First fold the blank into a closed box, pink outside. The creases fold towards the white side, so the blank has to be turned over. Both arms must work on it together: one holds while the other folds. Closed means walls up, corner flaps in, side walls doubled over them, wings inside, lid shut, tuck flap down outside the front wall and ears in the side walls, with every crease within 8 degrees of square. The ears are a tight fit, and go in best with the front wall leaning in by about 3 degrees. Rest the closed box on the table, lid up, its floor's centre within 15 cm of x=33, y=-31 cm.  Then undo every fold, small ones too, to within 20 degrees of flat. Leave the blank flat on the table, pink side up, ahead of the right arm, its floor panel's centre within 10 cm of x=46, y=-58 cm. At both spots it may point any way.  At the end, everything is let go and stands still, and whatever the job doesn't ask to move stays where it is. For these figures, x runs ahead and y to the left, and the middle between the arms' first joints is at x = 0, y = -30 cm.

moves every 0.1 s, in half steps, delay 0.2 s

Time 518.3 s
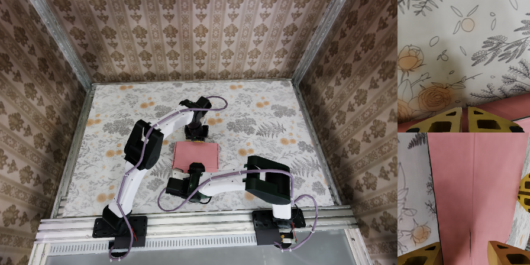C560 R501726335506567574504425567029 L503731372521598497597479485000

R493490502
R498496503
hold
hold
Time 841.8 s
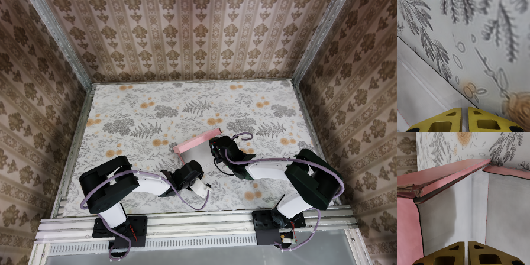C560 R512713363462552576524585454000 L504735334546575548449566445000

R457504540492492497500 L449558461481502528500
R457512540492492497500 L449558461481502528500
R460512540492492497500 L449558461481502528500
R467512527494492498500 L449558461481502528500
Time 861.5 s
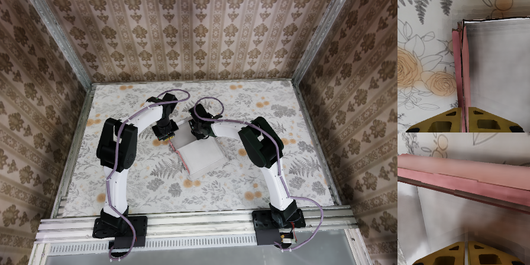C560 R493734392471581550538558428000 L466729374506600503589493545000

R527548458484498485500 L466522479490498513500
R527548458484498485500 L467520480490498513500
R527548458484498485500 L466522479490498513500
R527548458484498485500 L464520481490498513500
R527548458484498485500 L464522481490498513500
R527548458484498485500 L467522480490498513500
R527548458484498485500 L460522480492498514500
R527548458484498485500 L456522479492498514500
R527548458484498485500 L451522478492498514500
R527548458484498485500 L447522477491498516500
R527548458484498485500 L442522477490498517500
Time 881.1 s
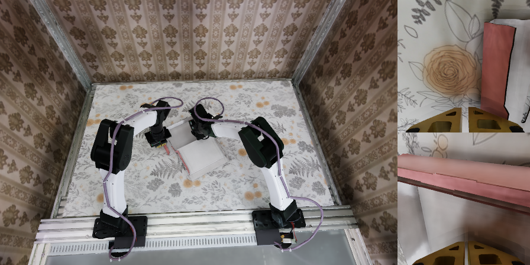C560 R493734392470581551537559428000 L456735367499600498589502546000

R529548459484498485500 L496510502
R530548460484500485500 L498504503
R529548459484498485500 L499504502
R529548459484498485500 L497504500
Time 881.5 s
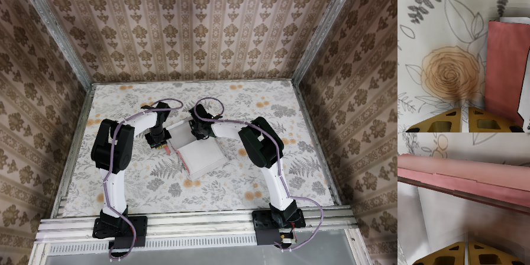C560 R493734392470581551537559428000 L456736367499600498589502545000

R529548459484498485500 L497504500
R529548459484500485500 L498504499
R530548460484500485500 L498504499
R530548460484500485500 L496504499
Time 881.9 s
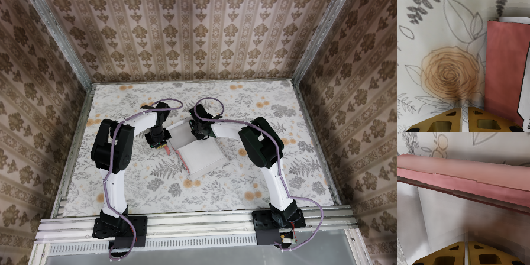C560 R493734392470581551537559428000 L456736367500600498589501545000

R530548460484500485500 L498484499
R530548460484498485500 L498464499
R530548460484500485500 L499446502
R529548459484498485500 L500426503
R529548459484498485500 L517430510
R530548460484500485500 L534440515
R530548460484500485500 L544454515
R529548459484498485500 L549468515
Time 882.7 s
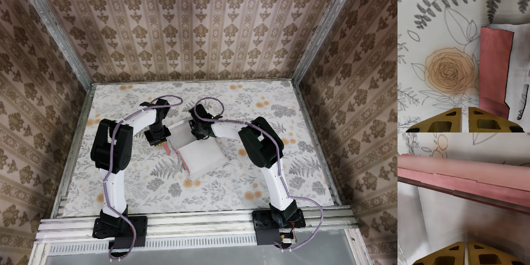C560 R493734392470581551537559428000 L456732369500600498589501545000

R530548460484500485500 L540482500494496501500
R530548460484498485500 L524488491493496502500
R529548459484498485500 L509494484494494501500
R529548459484498485500 L507502488496496502500
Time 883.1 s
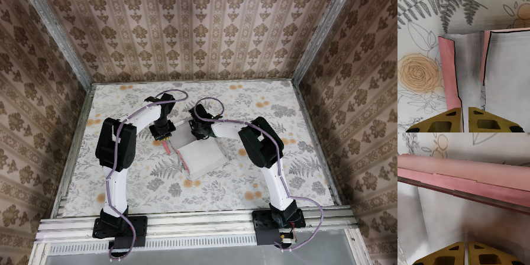C560 R493734392470581551537559428000 L462729373500600500590500544000

R529548459484498485500 L506512489
R529548459484500485500 L506522489
R529548459484500485500 L498520486
R529548459484498485500 L487514480
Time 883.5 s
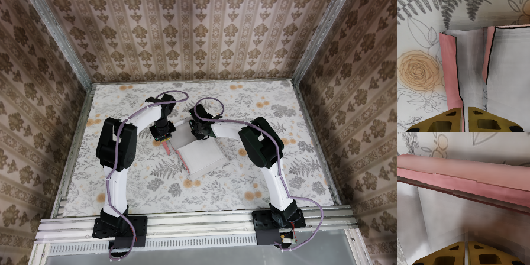C560 R493734392470581551537559428000 L462730373500600500590500544000

R532548461484500485500 L478510473493496502500
R530548460484500485500 L473500469495496504500
R530548460484498485500 L472486484
R530548460484498485500 L471480485
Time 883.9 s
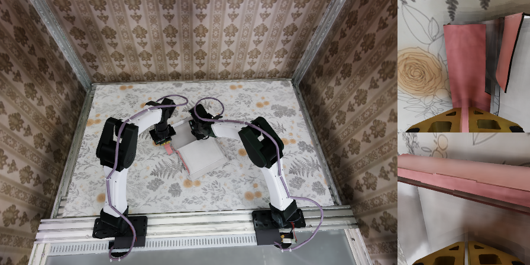C560 R493734392470581551537559428000 L461734370500600497589501545000

R530548460484498485500 L466480482
R529548459484498485500 L467480480
R529548459484498485500 L475476486
R529548459484498485500 L482470491
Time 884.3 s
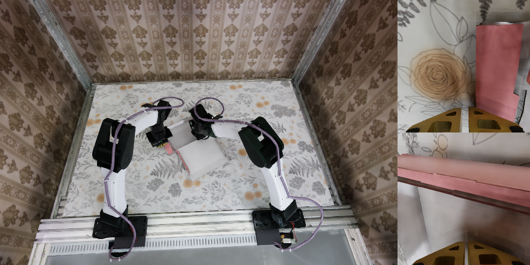C560 R493734392470581551537559428000 L457736368501600497589501546000

R529548459484500485500 L482470491
R529548459484500485500 L482470491
R529548459484498485500 L485470494
R530548460484500485500 L490468497
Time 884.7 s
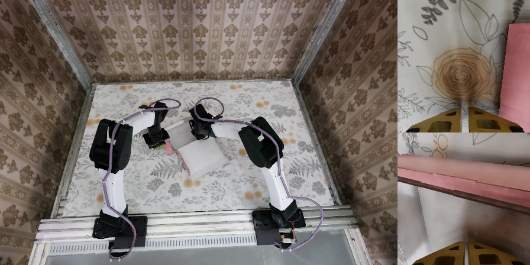C560 R493734392470581551537559428000 L454736366500600496589502546000

R530548460484500485500 L496468499
R530548460484498485500 L497468500
R530548460484500485500 L497470500
R530548460484500485500 L496468499
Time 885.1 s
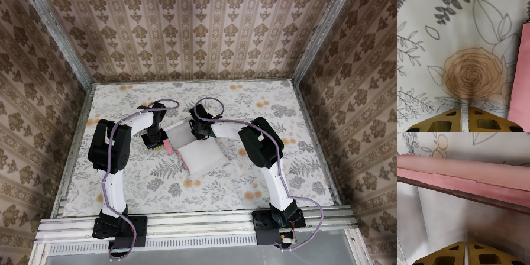C560 R493734392470581551537559428000 L453736365500600496589502546000

R529548459484498485500 L497470500
R530548460484498485500 L499476502
R530548460484500485500 L498488496
R529548459484498485500 L498498493
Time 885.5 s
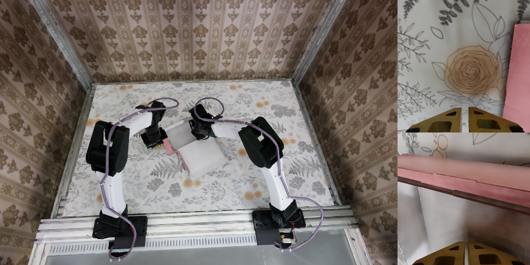C560 R493734392470581551537559428000 L453732366501600500589500546000

R529548459484498485500 L499500494
R530548460484498485500
R529548459484500485500
R529548459484498485500
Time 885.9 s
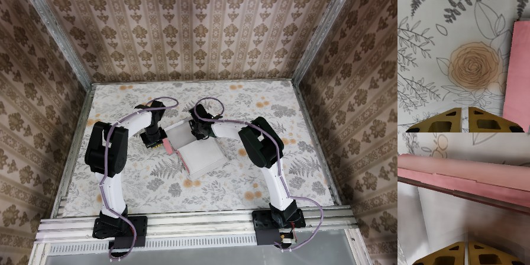C560 R493734392470581551537559428000 L452732365500600498589501546000

R529548459484498485500
R530548460484500485500
R529548459484498485500
R530548460484498485500
R530548460484500485500
R529548459484500485500
R529548459484498485500
R530548460484500485500
R530548460484500485500
R530548460484498485500
R530548460484500485500
R530548460484498485500
R529548459484498485500
R530548460484498485500
R529548459484498485500
R529548459484498485500
R529548459484498485500
R529548459484498485500
R529548459484500485500 L515476506
R529548459484500485500 L529452515
R529548459484498485500 L538458519493500510500
R530548460484500485500 L540482510483498522500
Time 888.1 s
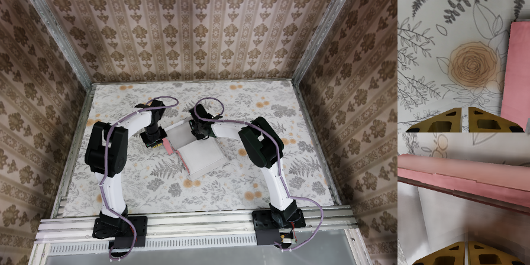C560 R493734392470581551537559428000 L453728368500600500589499546000

R530548460484500485500 L536514495472498534514
R530548460484498485500 L526534482466494542510
R530548460484500485500 L503532472471492535530
R530548460484498485500 L487522470479492524521
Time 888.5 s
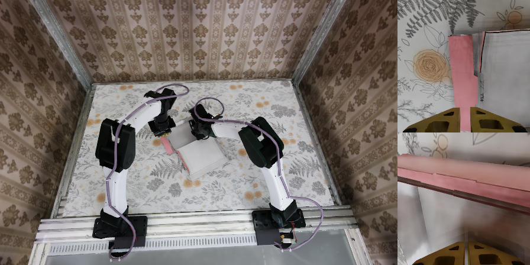C560 R493734392470581551537559428000 L463723375492600498590508543012

R529548459484498485500 L477516468482492517512
R530548460484498485500 L482514477488494513500
R529548459484498485500 L488516483490494510500
R529548459484498485500 L488518486491496508500
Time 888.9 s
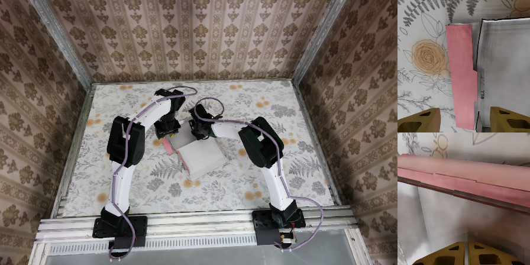C560 R493734392470581551537559428000 L463724373485599493589516543032

R529548459484500485500 L491532488492496507524
R529548459484500485500 L494538491494498505524
R530548460484500485500 L496534492496498502513
R530548460484500485500 L496534495
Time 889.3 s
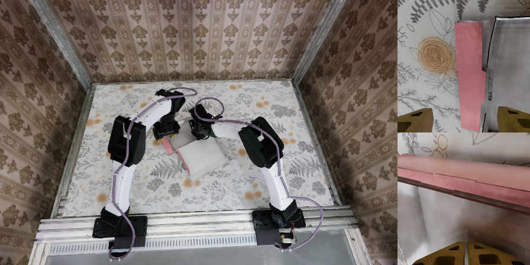C560 R493734392470581551537559428000 L462725372482598490587520544050

R530548460484500485500 L500536497
R530548460484498485500 L502538501
R530548460484500485500 L503538502
R530548460484500485500 L502538501
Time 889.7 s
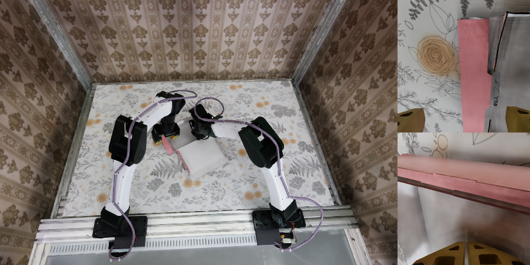C560 R493734392470581551537559428000 L462728370481598488587522544056

R529548459484498485500 L502536501
R530548460484500485500 L500534500
R530548460484500485500 L502528501
R530548460484498485500 L502524501
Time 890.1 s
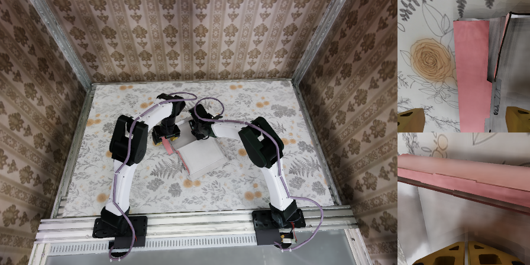C560 R493734392470581551537559428000 L462731370481598488587522544056

R530548460484498485500 L502520501
R530548460484498485500 L502520501
R529548459484498485500 L500520500
R529548459484498485500 L501520498
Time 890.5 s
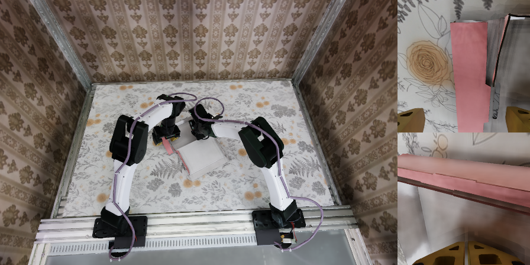C560 R493734392470581551537559428000 L462732371482598488587522545056

R529548459484498485500 L501516498
R529548459484498485500 L502510501
R529548459484498485500 L502504504
R529548459484498485500 L502504504
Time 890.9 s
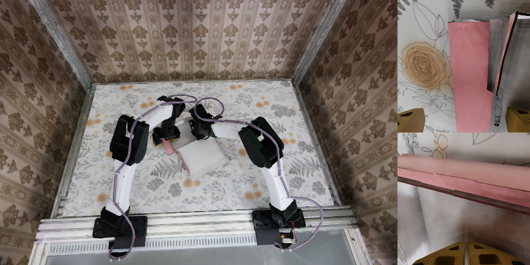C560 R493734392470581551537559428000 L462734370481598488587522544056

R529548459484498485500 L503504502
R529548459484498485500 L503502502
R529548459484498485500 L503504502
R529548459484498485500 L502504504
R529548459484500485500 L502502504
R529548459484500485500 L500502503
R529548459484498485500 L503502502
R530548460484500485500 L503502502
R530548460484500485500 L491502496
R530548460484498485500 L478502489
R530548460484500485500 L469502481
R530548460484500485500 L463502482
R529548459484498485500 L458500479
R530548460484498485500 L458500479492502507500
